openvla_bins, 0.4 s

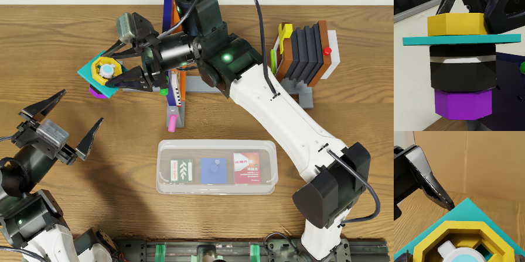R -151 -110 579, -97 25 7, -22 -93 29, 50. L -213 -40 600, 58 -78 24, 78 61 14, 75. Camera 890, 1 -33 -94

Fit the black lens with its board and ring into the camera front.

128 128 128 128 128 128 101 127 128 129 127 128 127 203
